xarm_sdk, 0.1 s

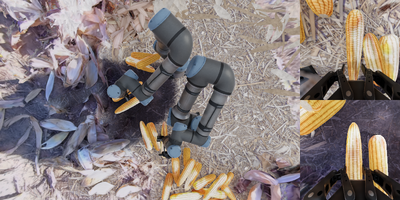R 403 -136 37, -13 -4 -99, -26 96 0, 50. L 219 237 34, 5 -18 -98, 95 -28 10, 60. Camera 282 29 1469, -2 -5 -100, -96 27 1
right.set_servo_cartesian([403.0, -135.7, 37.0, -179.8, -7.6, -164.8])
right.set_gripper_position(489)
left.set_servo_cartesian([218.5, 237.3, 34.1, 174.5, 9.1, 72.5])
left.set_gripper_position(581)

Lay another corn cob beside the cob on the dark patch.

right.set_servo_cartesian([403.0, -135.7, 32.2, -179.8, -7.6, -164.9])
right.set_gripper_position(147)
left.set_servo_cartesian([218.7, 234.4, 21.3, 174.4, 9.3, 72.5])
left.set_gripper_position(577)
